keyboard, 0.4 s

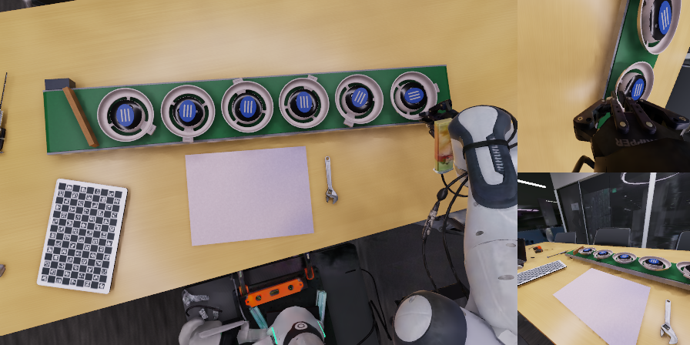R 571 804 215, -15 89 43, -31 -46 83, 15. Camera 893, 9 99 6, 100 -9 0

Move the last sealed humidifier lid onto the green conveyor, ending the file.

> d3 r15 s7 z25
